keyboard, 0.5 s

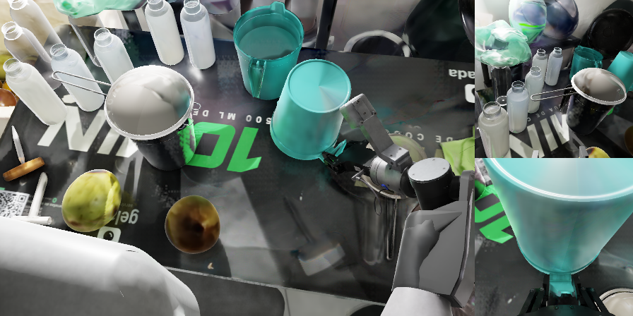R 160 772 371, -41 71 57, 83 3 56, 30. L -497 599 356, 65 49 58, 73 -19 -66, 56. Camera 864, -5 90 42, 100 6 0

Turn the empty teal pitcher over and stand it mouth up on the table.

R> a45 r104 s50 i10 e4 j17 x30 L> d120 r57 w16 k3 e13 l22 x17
